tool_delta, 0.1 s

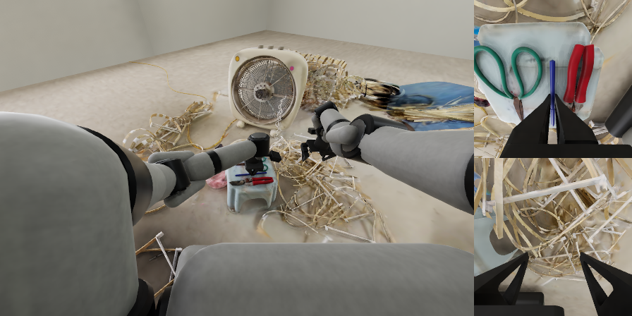R 346 546 526, 0 100 8, 100 0 3, 89. L 67 564 458, 3 100 0, 10 0 -99, 7. Base. Camera 733, 0 72 70, 100 0 0

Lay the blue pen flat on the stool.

R500500500 L500500500500500500514 B500500500
